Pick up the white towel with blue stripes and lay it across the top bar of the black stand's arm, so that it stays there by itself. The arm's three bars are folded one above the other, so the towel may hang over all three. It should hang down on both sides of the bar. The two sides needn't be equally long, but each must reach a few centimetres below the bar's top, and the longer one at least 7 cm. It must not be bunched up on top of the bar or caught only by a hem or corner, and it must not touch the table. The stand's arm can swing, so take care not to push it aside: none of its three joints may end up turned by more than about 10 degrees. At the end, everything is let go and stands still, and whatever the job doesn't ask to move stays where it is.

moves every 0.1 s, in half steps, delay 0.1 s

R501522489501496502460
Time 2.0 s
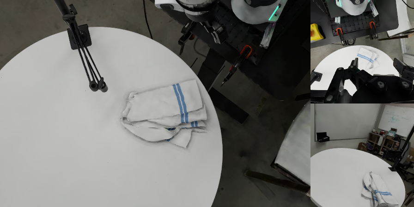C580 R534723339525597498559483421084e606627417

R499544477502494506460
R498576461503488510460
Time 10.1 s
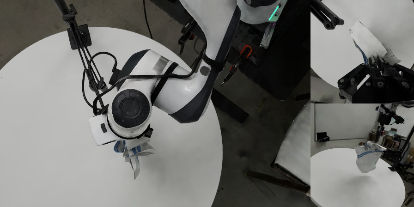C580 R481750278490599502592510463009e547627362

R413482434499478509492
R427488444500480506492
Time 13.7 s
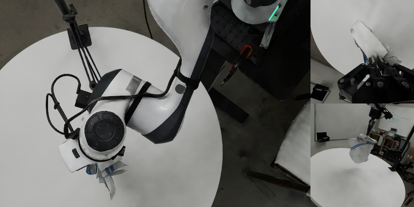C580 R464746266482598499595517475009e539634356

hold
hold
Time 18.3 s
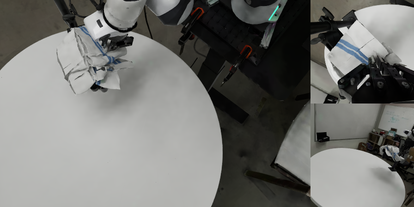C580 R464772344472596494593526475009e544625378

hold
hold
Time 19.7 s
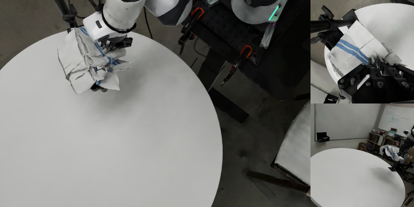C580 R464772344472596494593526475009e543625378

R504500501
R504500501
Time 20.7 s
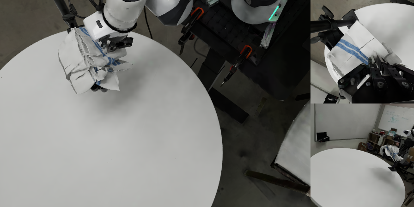C580 R464771344472596494593526475009e544625378

hold
R501502502502500499534
R501502502502500499534
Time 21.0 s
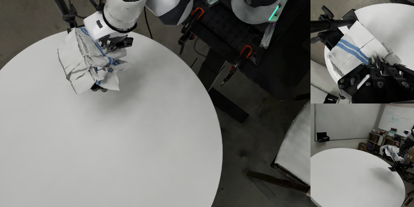C580 R464771344472596494593526475009e544625378

R501502502502500499533
R499500503502502499523
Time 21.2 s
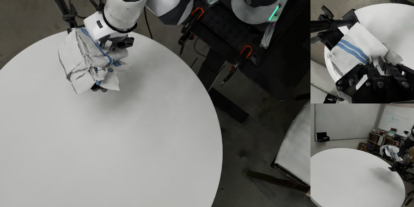C580 R464772344472596494593526475028e544625378

R499500503502502499514
R496500501502500499505
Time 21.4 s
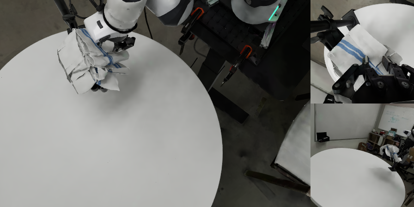C580 R465772344472596494593526475042e544625377

R494498502
R493498504
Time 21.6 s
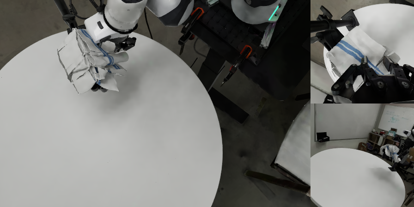C580 R465772344472596494593526475042e544625377

R492498502
R492498502
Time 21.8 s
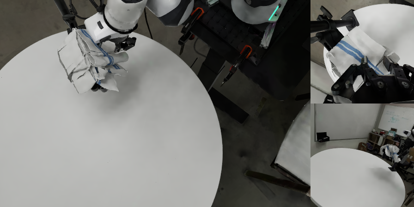C580 R465772344472596495593526475042e544625377

R494498502
R494498502
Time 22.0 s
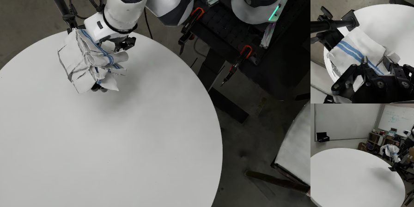C580 R465772344472596495593526475042e544625377

R496498501
R506482500501500497540
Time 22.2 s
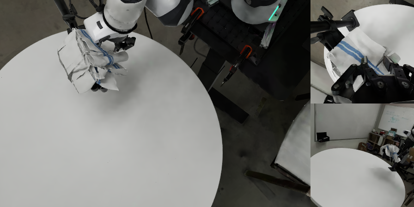C580 R464772344472596495593526475042e544625377

R517466501502500493540
R535442497503500491540
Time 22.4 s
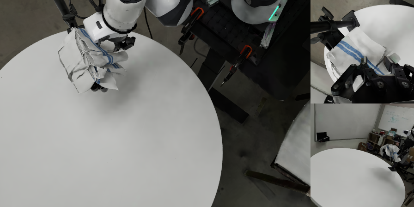C580 R465771344474596496593525474053e546624378

R551424494504498488531
R569418492504496486522
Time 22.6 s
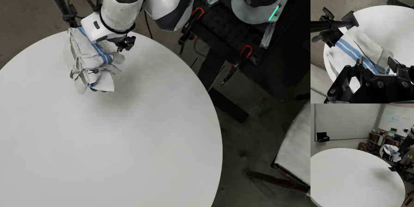C580 R465767343475597497594523474067e549623378

R584418492506496485512
R585428491506496487500
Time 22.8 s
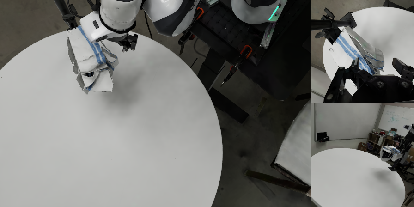C580 R468761341479598498595520474082e556620379

R582438492504498488500
R561464495502498493500
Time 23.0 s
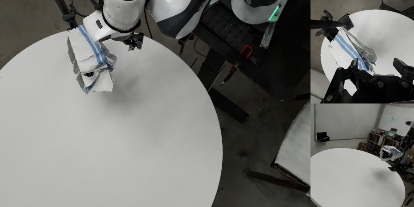C580 R474754340483599500595517474084e566618379

R544484498
R528502503
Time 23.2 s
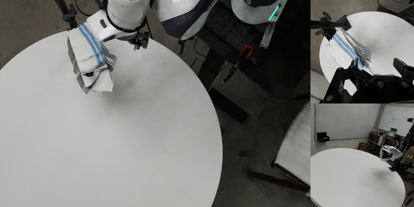C580 R477750339483599500595516475084e571617380

R523510505
R518512503
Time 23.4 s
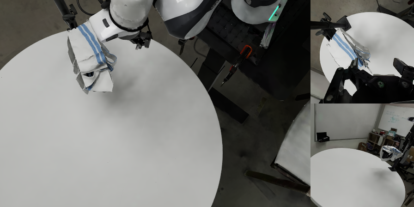C580 R478750339483599501595516475084e572617380

R515512501
R511508501
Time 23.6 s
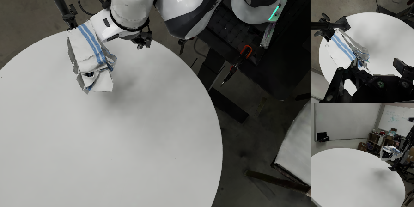C580 R479751340484599500596515475084e572617380

R506504500
hold
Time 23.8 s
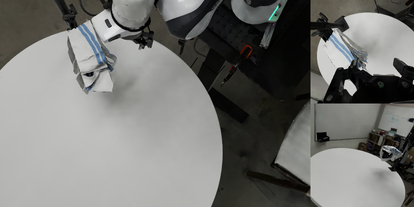C580 R480752339485599500596514475084e572617380

hold
R497498503
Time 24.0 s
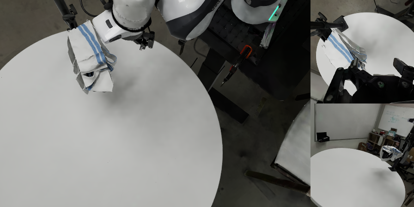C580 R480752339485599500596514476084e572617380

R497498503
hold
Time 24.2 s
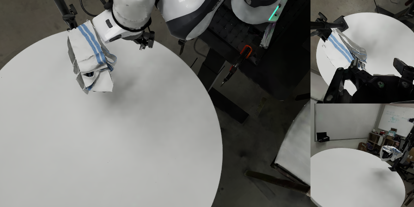C580 R480752340485599500596514476084e573617380

hold
hold
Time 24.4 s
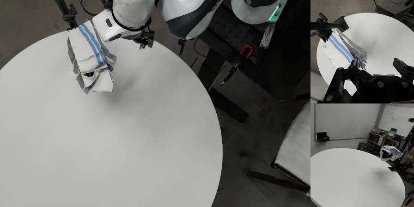C580 R480751340485599500596515475084e573617380

hold
hold
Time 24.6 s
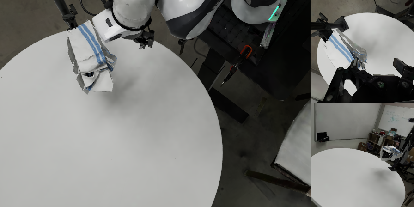C580 R480751340485599500596515475084e573617380

hold
hold
